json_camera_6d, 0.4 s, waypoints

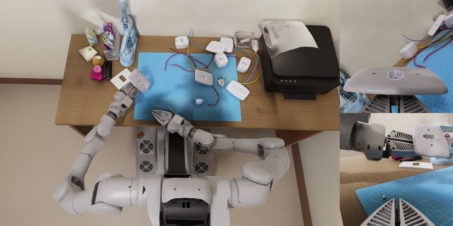R -86 -2 1314, -83 -43 36, 54 -79 30, 4. L -182 -175 1300, 45 -77 45, 67 63 40, 12. Camera 1252, 2 -34 -94
{"right": {"position": [-0.086, -0.002, 1.314], "rotation": [-0.159, -0.443, -0.882, 0.540, -0.787, 0.298], "gripper": 0.004}, "left": {"position": [-0.182, -0.175, 1.300], "rotation": [0.589, -0.127, -0.798, 0.671, 0.627, 0.396], "gripper": 0.012}}

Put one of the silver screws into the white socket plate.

{"right": {"position": [-0.056, -0.031, 1.276], "rotation": [-0.202, -0.455, -0.868, 0.548, -0.786, 0.285], "gripper": 0.002}, "left": {"position": [-0.182, -0.175, 1.300], "rotation": [0.590, -0.127, -0.797, 0.671, 0.627, 0.397], "gripper": 0.000}}
